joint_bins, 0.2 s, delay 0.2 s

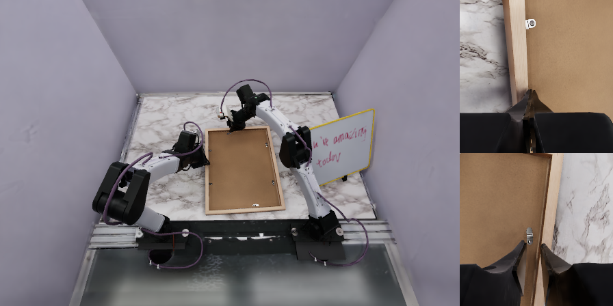R joints 28 150 141 -58 -37 -68, 477 33 58, 0 69 -73, 97 16 16, 19. L joints -20 89 40 -3 12 -34, 305 140 36, 50 -38 -78, 5 -88 47, 0. Camera -112 42 853, 49 -1 -87, -1 -100 0

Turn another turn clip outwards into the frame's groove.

129 127 123 134 130 134 53 129 128 128 129 131 129 0
